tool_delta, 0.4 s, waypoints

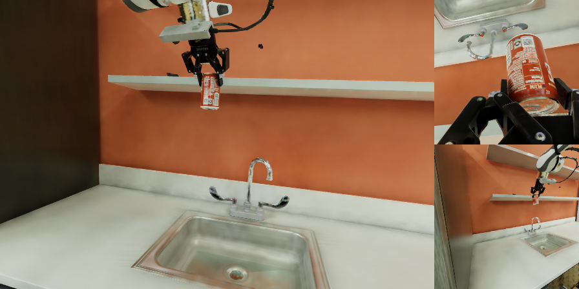R -23 -75 727, 22 87 43, -90 1 43, 57. Camera 519, 1 15 99, 100 -5 0

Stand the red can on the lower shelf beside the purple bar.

R402543387498499499460
